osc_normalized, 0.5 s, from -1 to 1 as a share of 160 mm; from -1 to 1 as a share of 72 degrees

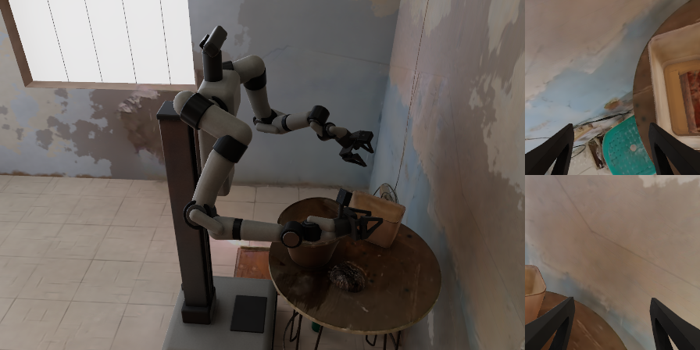R 542 -274 295, 91 42 3, 39 -86 32, 60. L 561 82 283, 76 -4 -65, -43 -79 -45, 61. Base. Camera 305 -1324 1150, -7 82 -56, 100 9 0

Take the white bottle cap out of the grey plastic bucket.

[-0.040, -0.020, -0.022, -0.051, -0.067, 0.006, -0.32, -0.070, -0.364, -0.056, 0.036, 0.037, -0.193, -0.35, 0.001, 0.001, 0.001]
